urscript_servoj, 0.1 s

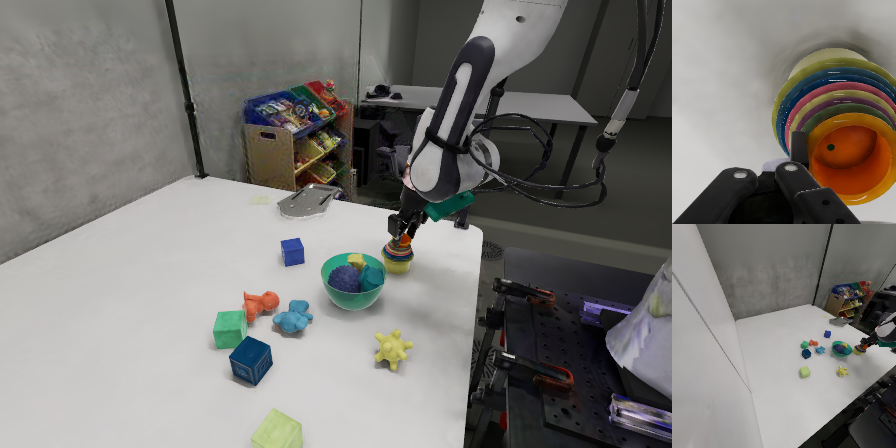R joints -30 31 0 -140 3 184 -3, 436 -269 100, 17 -11 -98, 50 86 -1, 50. Camera 318 479 571, 33 -80 -50, -93 -38 0
servoj([-0.5315, 0.5487, -0.0067, -2.4491, 0.0526, 3.2059, -0.0560])
rq_move(109)

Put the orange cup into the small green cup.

rq_move(50)
